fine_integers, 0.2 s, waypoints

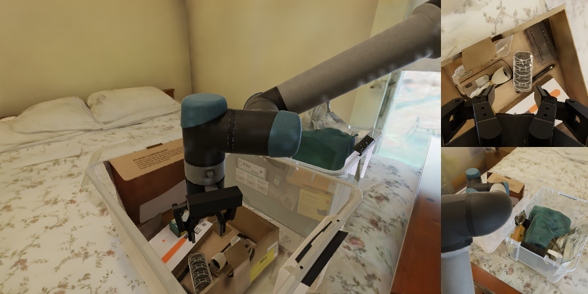R 478 553 81, 5 -1 -100, 41 91 1, 55. Camera 190 766 453, 68 -61 -41, -67 -74 -2
47800,55287,8135,6569,30252,54,5485

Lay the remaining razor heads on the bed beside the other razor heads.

47308,57813,5351,6563,30256,57,5495
